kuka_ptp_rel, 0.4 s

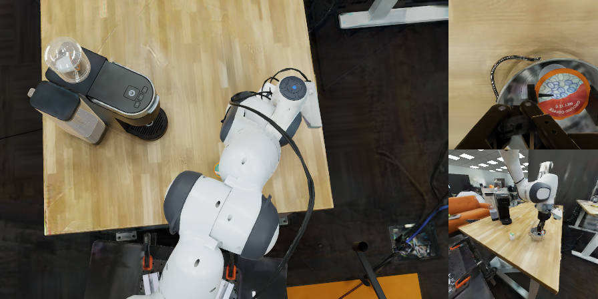R joints -18 40 -3 -107 4 146 -126, 583 -226 55, -2 0 -100, -98 -21 2, 51. Camera 192 -96 1471, 21 2 -98, 10 -100 0

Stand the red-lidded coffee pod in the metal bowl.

PTP_REL {A1 -0.01, A2 0.56, A3 0.02, A4 0.21, A5 0.04, A6 0.38, A7 -0.02}
GRIP(10.8)
